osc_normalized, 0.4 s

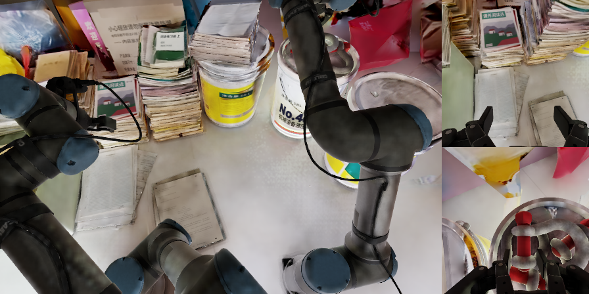R 777 -342 469, 32 -15 -94, -46 -89 -2, 42. L 372 352 421, 46 0 -89, 3 -100 2, 87. Camera -86 9 1005, 55 -2 -84, -4 -100 -1

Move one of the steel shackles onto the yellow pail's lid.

[0.020, -0.030, -0.128, -0.001, -0.002, -0.015, 0.05, 0.000, 0.000, 0.000, 0.000, 0.000, 0.000, -0.99]
